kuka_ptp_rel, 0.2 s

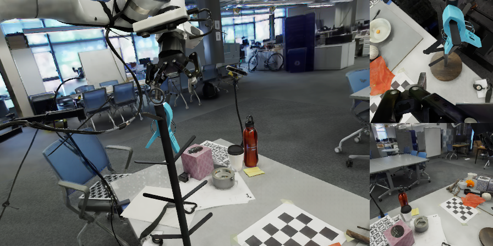R joints 29 27 -21 -65 -12 65 -33, 562 57 502, -35 -40 -84, -65 76 -9, 87. Camera 282 -423 617, 50 80 -32, 81 -56 -15

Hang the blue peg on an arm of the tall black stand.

PTP_REL {A1 -0.59, A2 0.33, A3 0.08, A4 2.76, A5 1.41, A6 -0.14, A7 -0.03}
GRIP(87.0)
